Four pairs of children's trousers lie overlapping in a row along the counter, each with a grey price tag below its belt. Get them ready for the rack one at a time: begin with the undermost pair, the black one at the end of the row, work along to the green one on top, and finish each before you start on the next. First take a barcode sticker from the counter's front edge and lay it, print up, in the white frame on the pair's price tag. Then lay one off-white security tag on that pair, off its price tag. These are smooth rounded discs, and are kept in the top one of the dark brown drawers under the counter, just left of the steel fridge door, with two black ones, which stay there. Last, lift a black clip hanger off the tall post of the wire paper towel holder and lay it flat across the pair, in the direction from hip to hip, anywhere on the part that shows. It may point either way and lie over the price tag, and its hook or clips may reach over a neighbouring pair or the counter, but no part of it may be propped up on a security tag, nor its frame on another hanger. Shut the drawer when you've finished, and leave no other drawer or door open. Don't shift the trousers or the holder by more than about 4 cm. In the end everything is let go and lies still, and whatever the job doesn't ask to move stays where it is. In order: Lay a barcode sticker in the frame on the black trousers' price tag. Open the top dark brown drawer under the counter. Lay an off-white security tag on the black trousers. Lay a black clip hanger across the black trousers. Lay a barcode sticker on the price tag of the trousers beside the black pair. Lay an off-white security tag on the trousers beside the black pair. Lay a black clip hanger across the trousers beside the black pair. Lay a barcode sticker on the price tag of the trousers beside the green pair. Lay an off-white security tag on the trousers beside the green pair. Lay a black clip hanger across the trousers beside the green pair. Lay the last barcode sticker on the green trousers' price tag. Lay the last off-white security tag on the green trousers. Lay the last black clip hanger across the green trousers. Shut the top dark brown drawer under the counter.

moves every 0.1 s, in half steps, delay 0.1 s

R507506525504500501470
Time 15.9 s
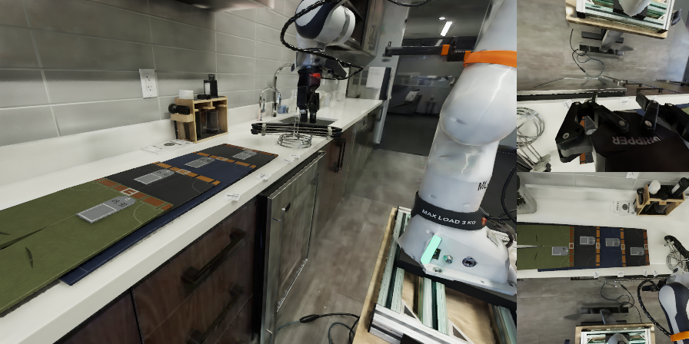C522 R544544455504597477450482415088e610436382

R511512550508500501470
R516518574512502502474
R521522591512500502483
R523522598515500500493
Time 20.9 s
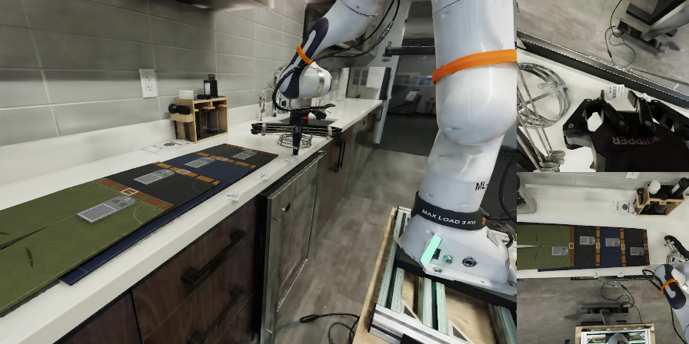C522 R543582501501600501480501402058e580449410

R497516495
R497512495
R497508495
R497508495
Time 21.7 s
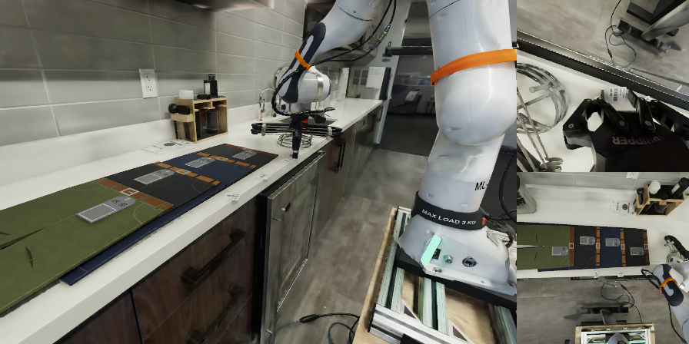C522 R543585501501600501480501402058e579450411

R498508493
R498506493
R498506493
R498506493
R498506493
R498506493
R498506493
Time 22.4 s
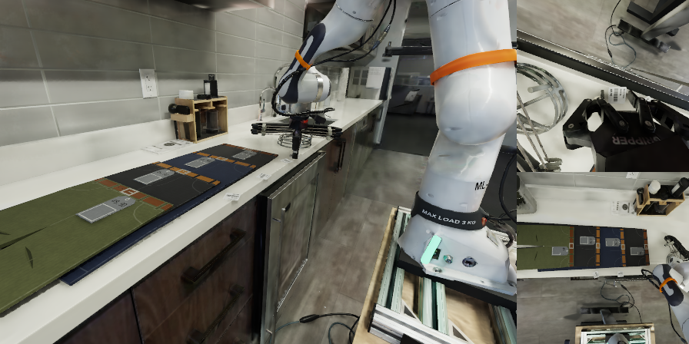C522 R543585501500600501480501402058e579451412

R498506493
R498506493
R498506493
R498506493
R498506493
R498506493
R498506493
R498502493
R498498493
R498498493499500502474
R498498493499500502474
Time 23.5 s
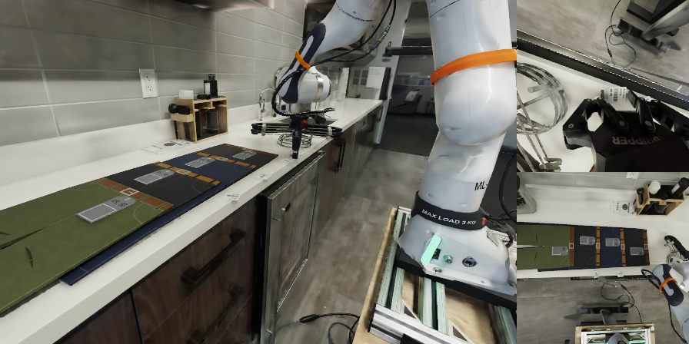C522 R543585501500600500480501402056e579451412

R500500494500500500478
R504496489498500499487
R504498489498500499494
R504498489498500499494
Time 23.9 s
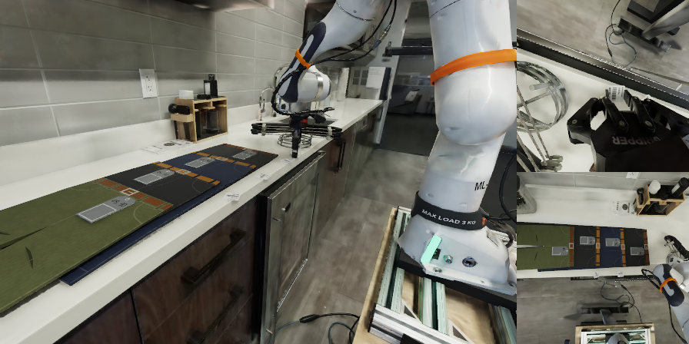C522 R542585501500600501480501402039e579450411

R504498489498500499494
R504498489
R504498489
R504498489
R504498489
R504470489
R504440489
R493398489
R484362491
R461374492503508499490
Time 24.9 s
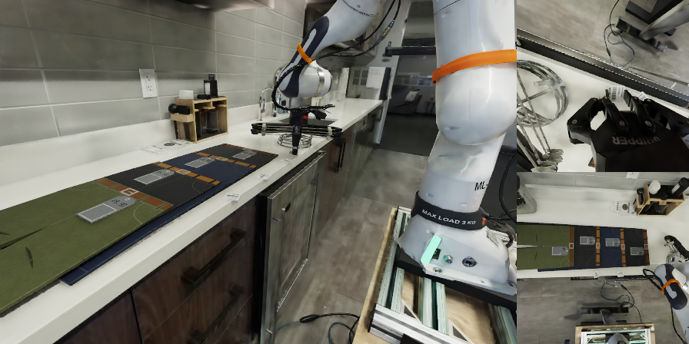C522 R541579499499600499481499402039e582448409

R440402491503514497490
R425440491502518494490
R416470492500520494490
R413484495501520492490
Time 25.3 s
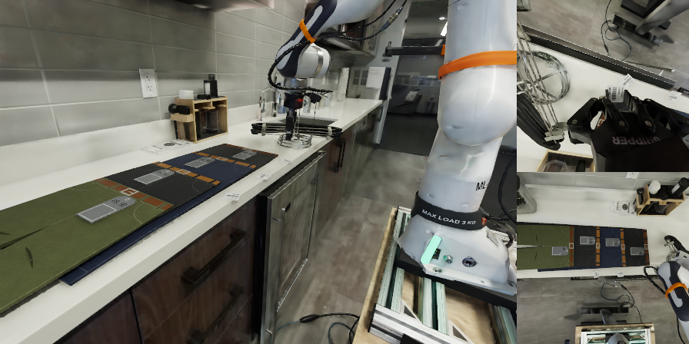C522 R532565496497600500476499403039e585444403

R411488501502520492490
R410490507502520492490
R407488508502520492490
R407488508501522492490
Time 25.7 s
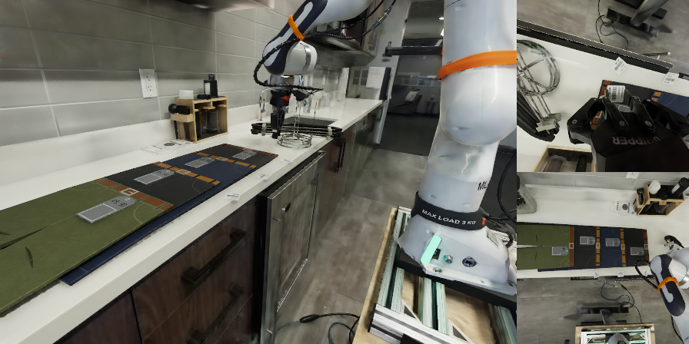C522 R519563493497600500468499405039e581446403

R405488508501522492490
R403488507502522494490
R401488508502522494490
R405490508502520494490
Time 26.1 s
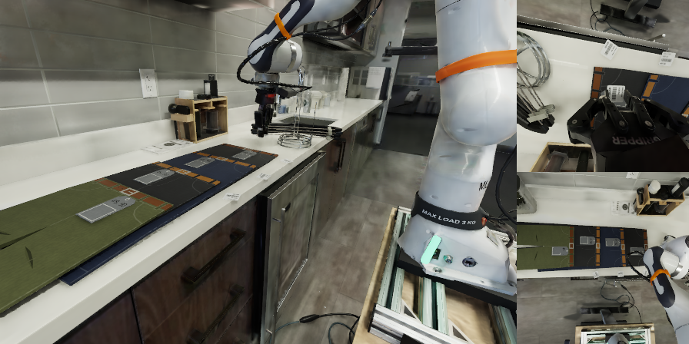C522 R506561491497600500460499408039e576448404

R413490508502518494490
R425492510502516494490
R448494511499512496490
R457496511499512496490
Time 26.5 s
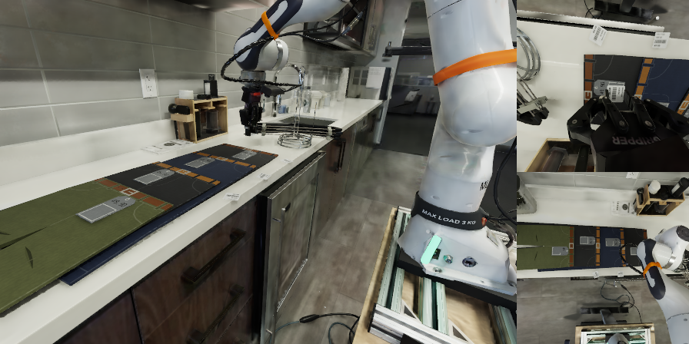C522 R495560489498600500454499411039e570451405

R463494511499512496490
R461494511501512496490
R462494509501510498490
R462494507501510498490
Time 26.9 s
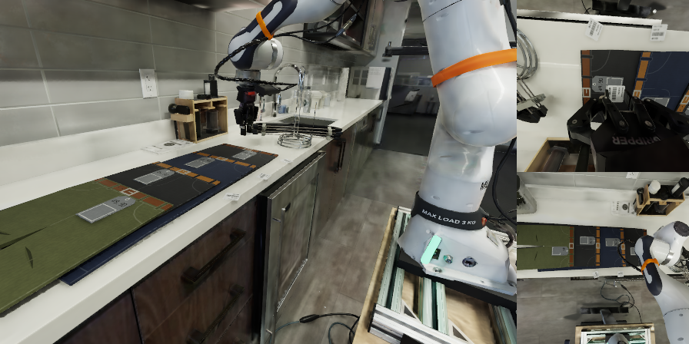C522 R491560490499600500451500413039e568453405

R465496506499508497490
R467496504499508497490
R467496506499508496490
R473496506501508496490
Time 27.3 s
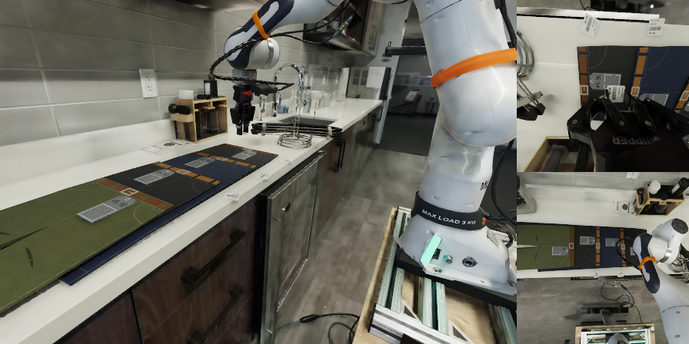C522 R488560489499600500450499413039e567454406

R479496508501508496490
R483498507501506498490
R487496508501506498490
R489496509501506498490
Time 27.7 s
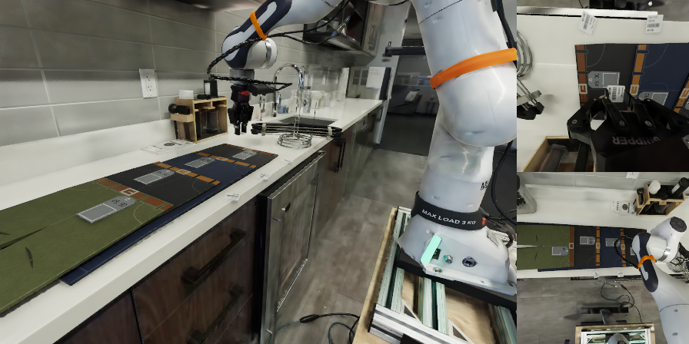C522 R486560489499600500449499414039e566455406

R489496509501506498490
R489498507
R494500506
R496500505
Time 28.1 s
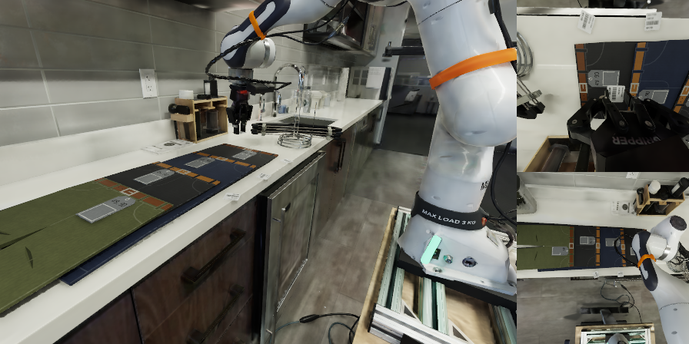C522 R485559489499600500447500415039e565455406

hold
hold
hold
hold
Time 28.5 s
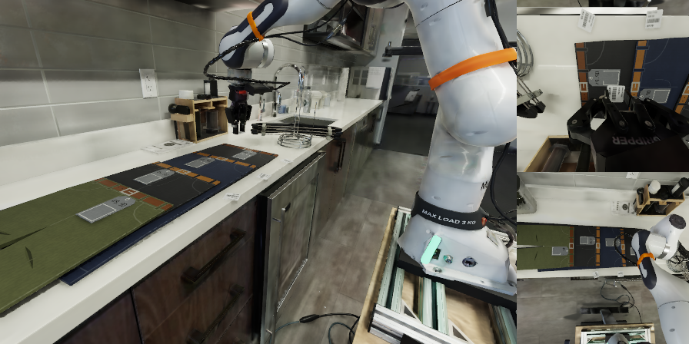C522 R484559490500600501447500415039e564456407

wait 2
R508522494
R514544490
R519566487
R519580487
R513562492
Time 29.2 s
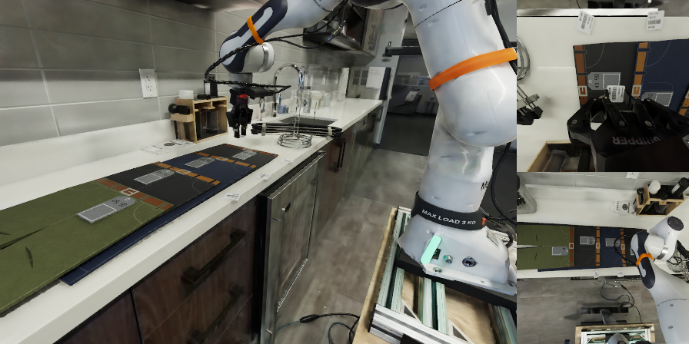C522 R486564489501600499446500416039e563457407

R509556492
R506548495
R504546495
R501536496
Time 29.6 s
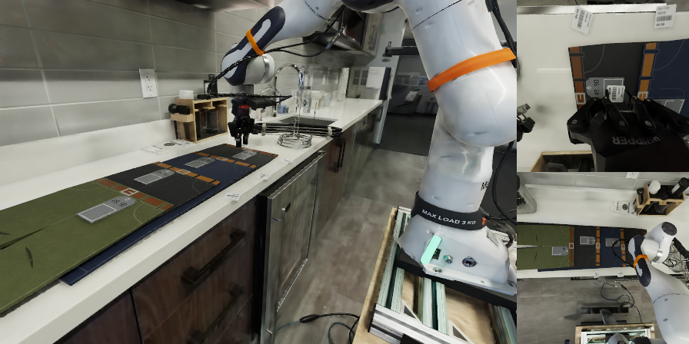C522 R488572488502600499445500416039e561459408

R499532496501496503490
R499528497501494504490
R497528497503494505490
R496528499503494505490
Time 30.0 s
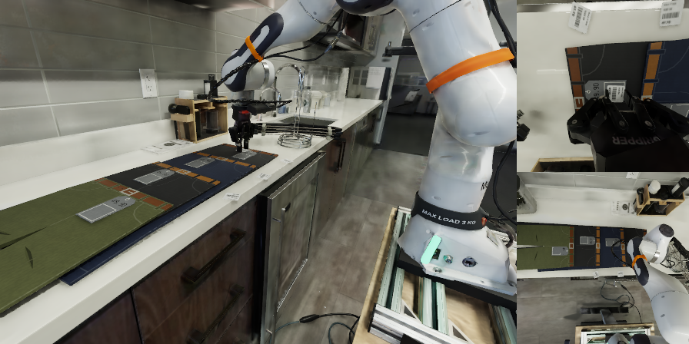C522 R488577488502600499445500417039e560460408

R497528497503494505490
R497528497503494505490
R497526497503494505490
R497520497501494504490
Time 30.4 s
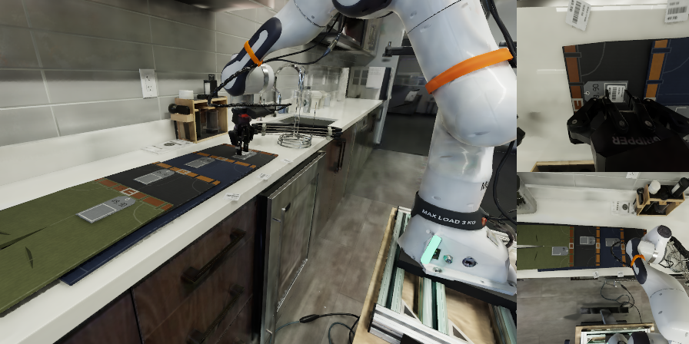C522 R488580488502600499445501417039e559461409

R499514497501494504490
R497508497502494507490
R496506499502494507490
R497506497502494507490
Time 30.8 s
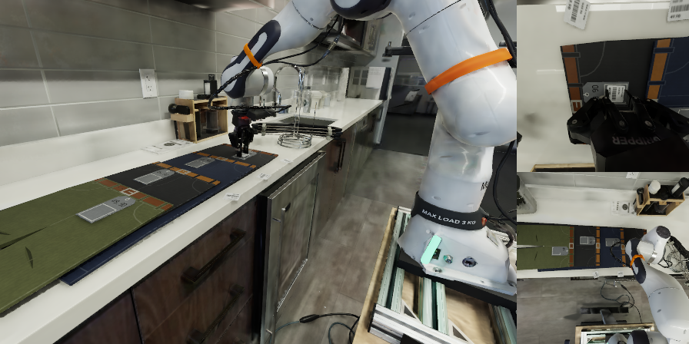C522 R488581488503600499445501417039e559462409

R499506497501494504490
R501506496
R503502497
hold
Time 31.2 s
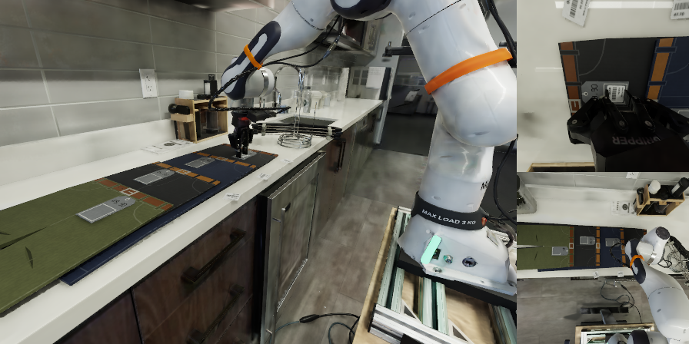C522 R487582488501600500447501415039e559462409

R503498497
R503498497
R503498497
R503498497
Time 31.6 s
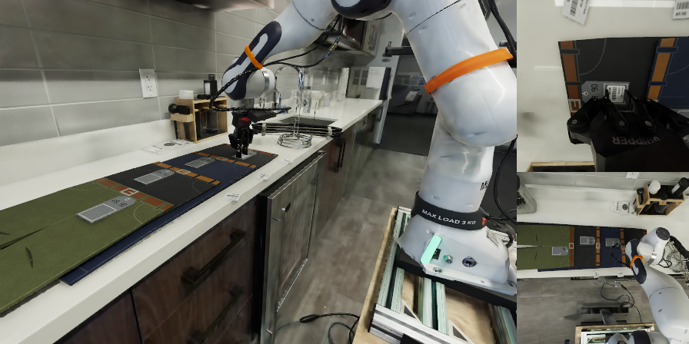C522 R487582488500600500447500415039e559462409

R503498497
hold
hold
hold
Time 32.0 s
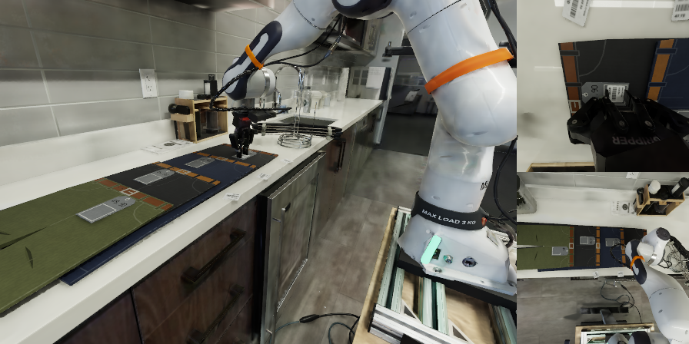C522 R488582488500600500447500415039e559461409

hold
hold
R499498502500500500516
R499498502500500500516
R499498502500500500515
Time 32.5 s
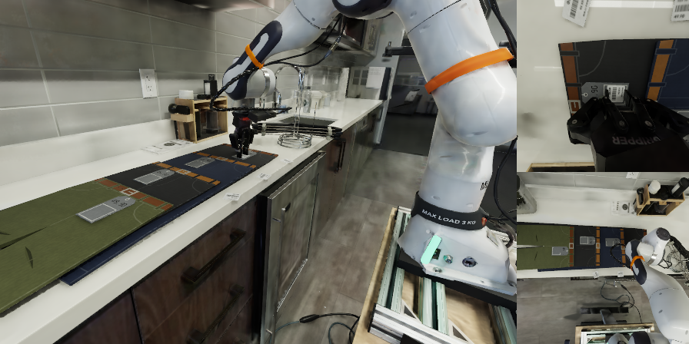C522 R488582488500600500447500415043e560461409

R499498502500500500506
hold
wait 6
R499454497
R499408497
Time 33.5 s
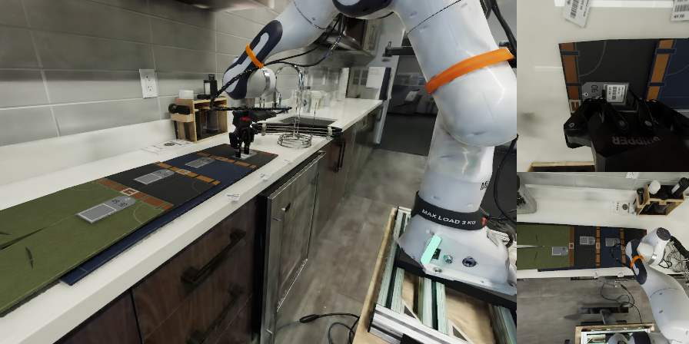C522 R488582488500600500447500415054e560460409

R503396472505490497474
R506400449510480495474
R512440422515472492478
R518478403516466488487
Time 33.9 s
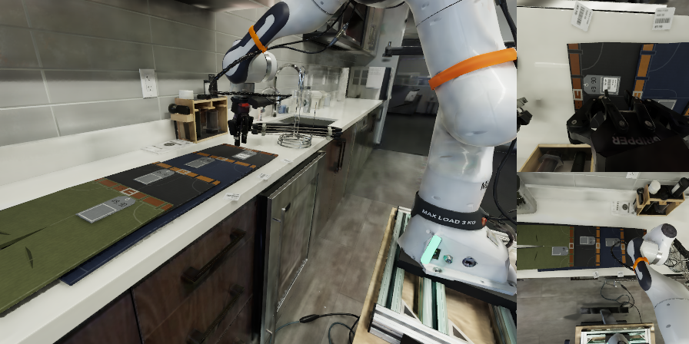C522 R486568485499600502452501413036e565455405

R523504396518464489500
R523512400519464492500
R522512404521464494500
R522508406521466494500
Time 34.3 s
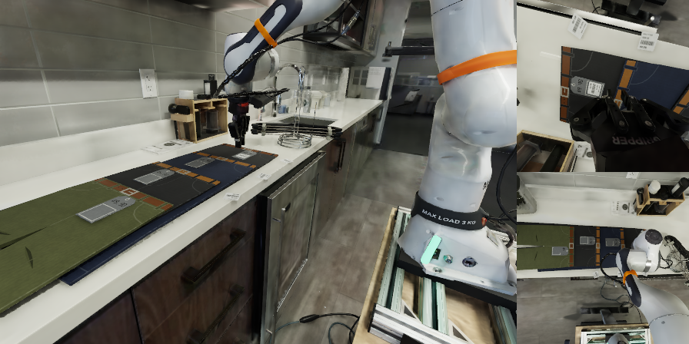C522 R487567470503600509469509405028e569449398

R520504406520466496500
R516504404520466496500
R514502404520466496500
R514502404521466498500
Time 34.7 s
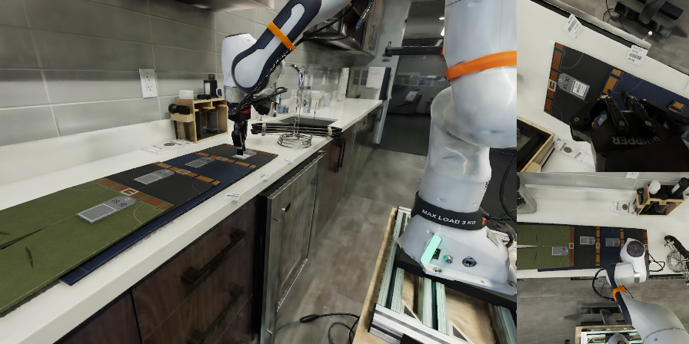C522 R489569456504598518488518402028e574445392

R512502403521466498500
R512502403519466500500
R511502405519468500500
R511502407519468500500
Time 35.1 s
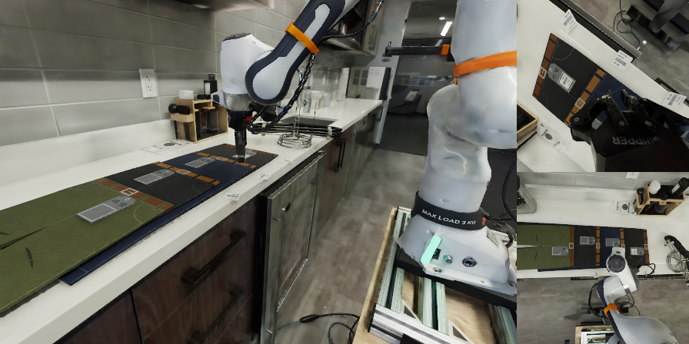C522 R490570442503596527508527404028e580442387

R509502406519466500500
R507502406517466499500
R505502405517466499500
R505500405517466499500
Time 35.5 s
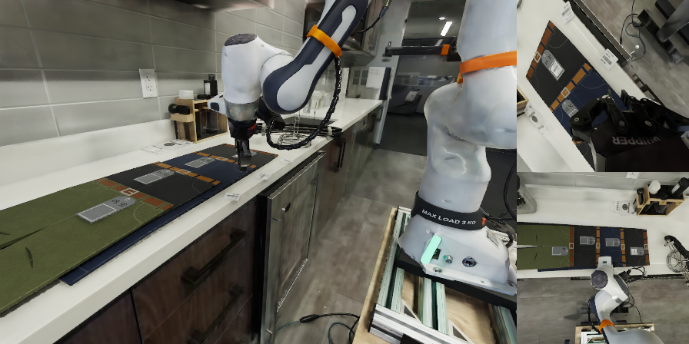C522 R491571428500594535526534410028e584440383

R504500407517466499500
R504500407519466500500
R506500408519466500500
R506500409519466500500
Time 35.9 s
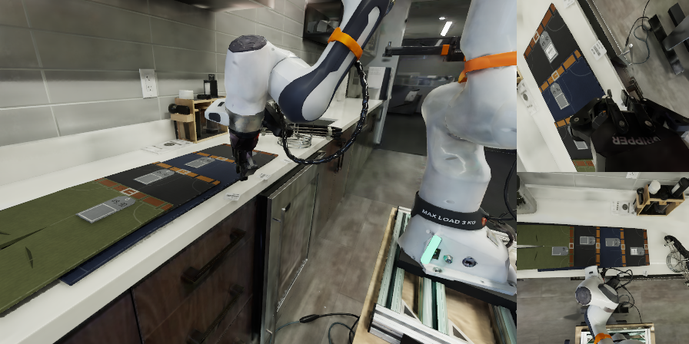C522 R491572413495591542544540419028e586439380

R508500410519466500500
R507498412520468498500
R507500412520468498500
R505500413520466498500
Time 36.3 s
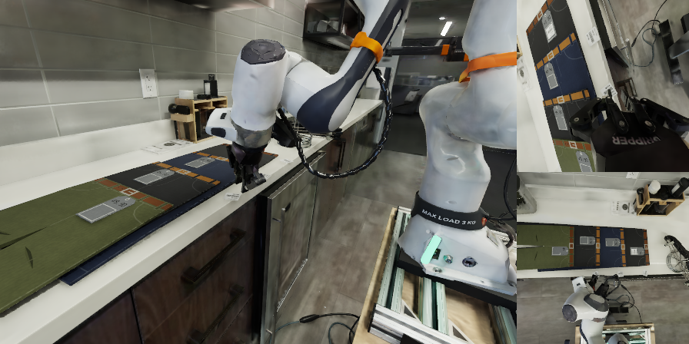C522 R492574399488588547559544432028e588439377

R500510416521464498500
R495520418521462498500
R488538427522474503500
R480554433521486507500
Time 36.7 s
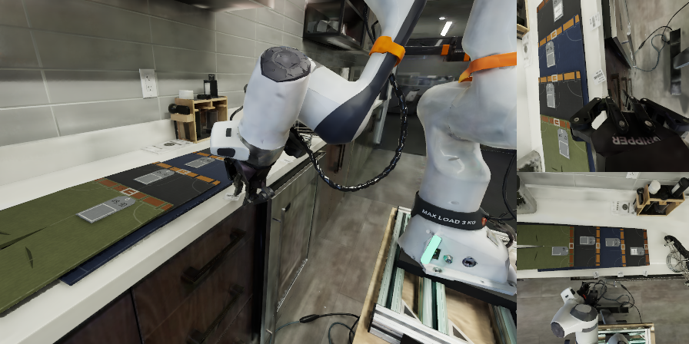C522 R493576385480584551572548449028e587439374

R469572446519498512500
R456582452519502514500
R447590462518504516500
R442596465516506516500
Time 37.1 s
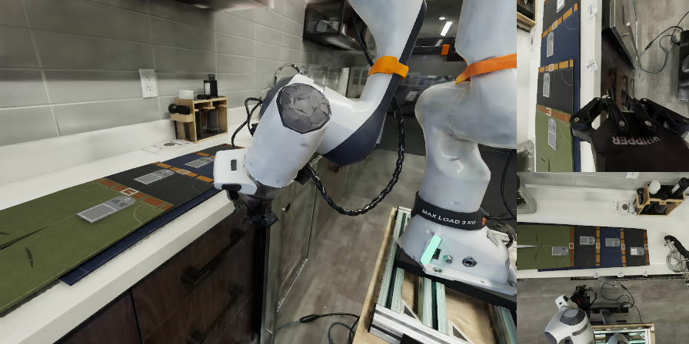C522 R493584378476578558572554457028e578442371

R450574473513504512500
R451568476511504512500
R453560477510504514500
R455556477512502514500
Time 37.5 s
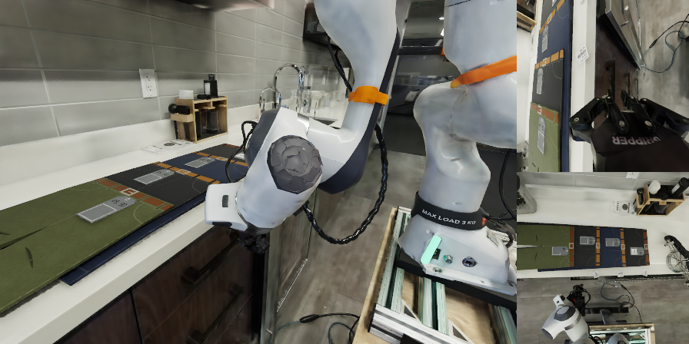C522 R489595374474574562569559458028e565449367

R460544481508502513500
R464542482509500511500
R465536485507500511500
R469532486507500511500
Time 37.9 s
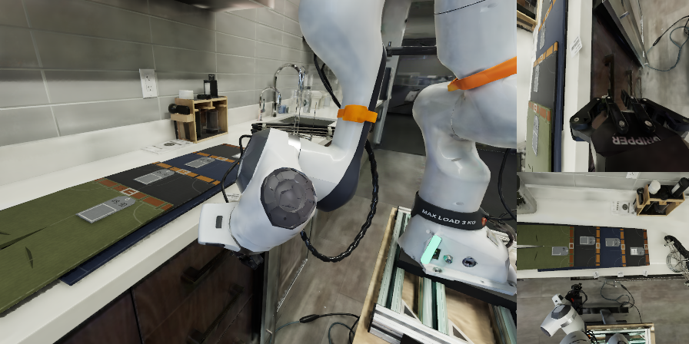C522 R486601372473571565567562459028e558454364

R471530486507500511500
R473528487507500511500
R473528487507500511500
R473526487507500511500
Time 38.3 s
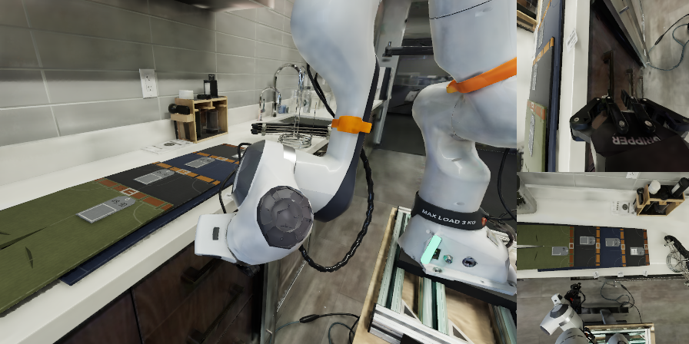C522 R485604371472570566566564460028e555457362

R472526489507500511500
R476520490505500510500
R477516493503498509500
R479510493504498508500
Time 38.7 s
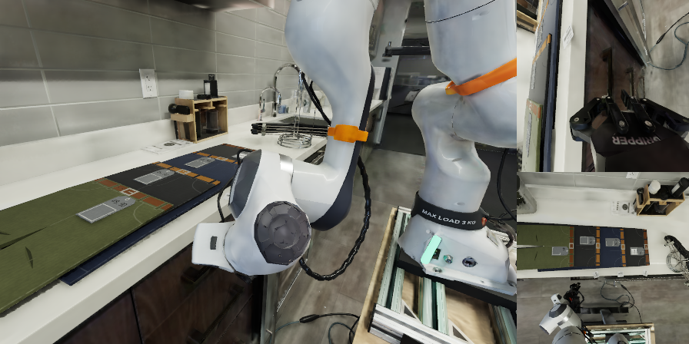C522 R484606371472568567565565461028e552459361

R480508496504498508500
R480506496504498508500
R482506496504498508500
R485508495502500507500
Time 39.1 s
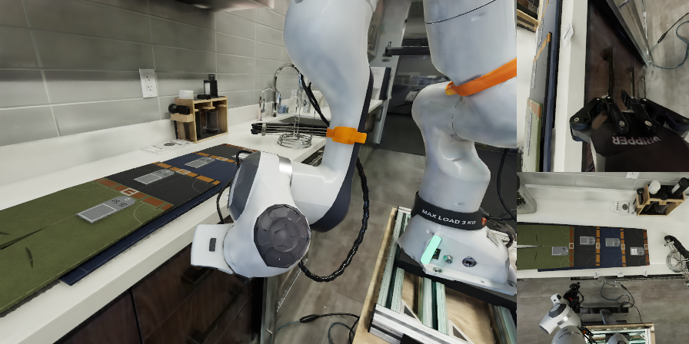C522 R483607370471568568564566461028e552460360

R490506497
R494504500
hold
hold
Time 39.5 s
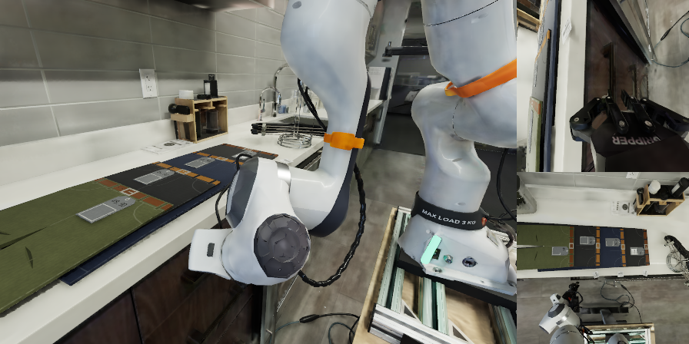C522 R481608370469566568562568462028e551461359

hold
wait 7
R496510513
R492520525
R490524526
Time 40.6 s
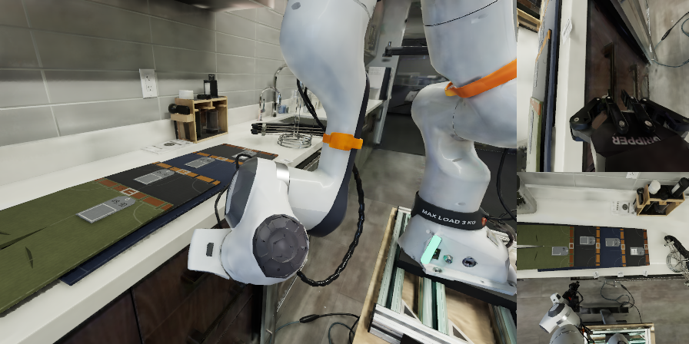C522 R481608371469566569562569462028e550462359

R489532528
R489538522
R488538519
R487536515
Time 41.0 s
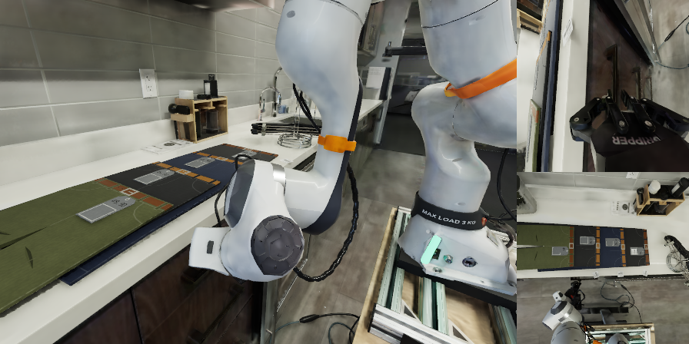C522 R480609375469565570562570463028e549463360

R488534513
R489530509
R489528507
R489528507
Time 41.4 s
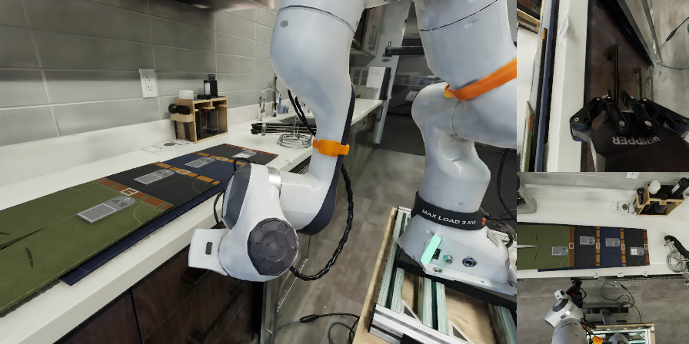C522 R479612377469565570562569463028e547465360

R489528507
R490526505
R492524504
R494520500
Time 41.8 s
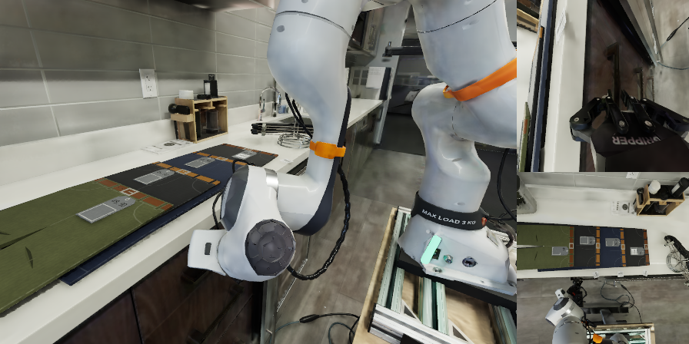C522 R478613379469565570562570463028e546465361

R494518498
R494518498
R494518498
R496516499496500499472
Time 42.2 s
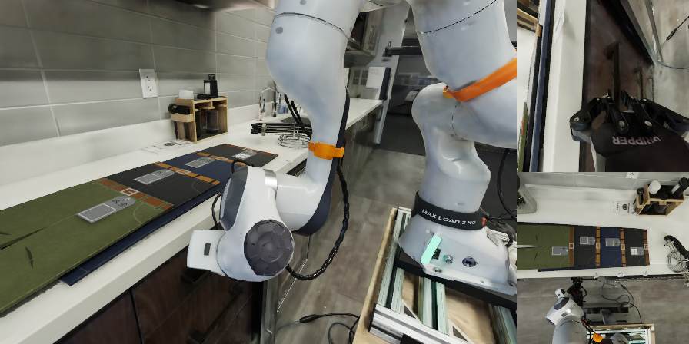C522 R478614378469565569562569463028e546466361

R497512501498500499472
R498506499498500499476
R501502498500500500485
R501502498500500500486
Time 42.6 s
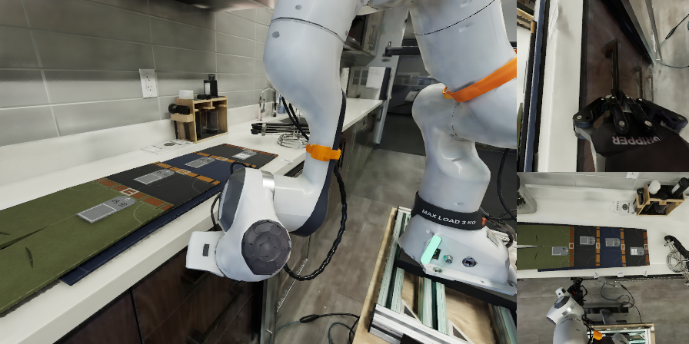C522 R477615379469566569562569462014e545467361

R501502498500500500486
R501502498500500500486
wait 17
R514502490
R527502481
R550502468
R572502454
R594502442
R607502433
R615502430
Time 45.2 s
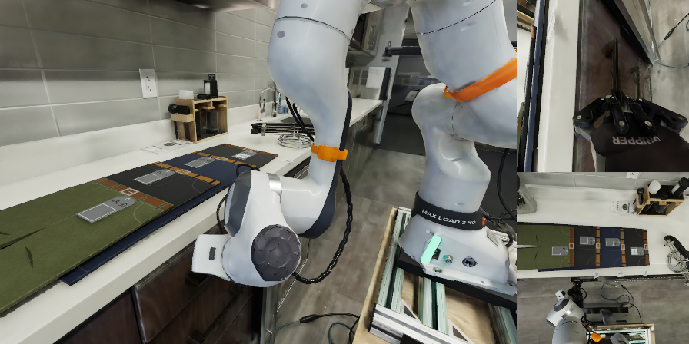C522 R481615376469565569562569462014e546466360

R615502428
R615502428
R613502429
R612502431
